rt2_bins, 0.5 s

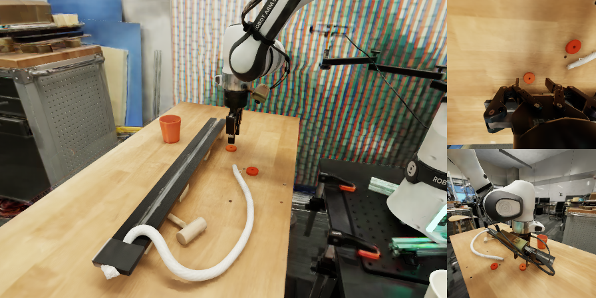R 495 -212 49, -3 1 -100, 1 100 1, 68. Camera 357 557 429, 19 -86 -48, -97 -24 4

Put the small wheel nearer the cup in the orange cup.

0 128 128 128 128 128 128 47
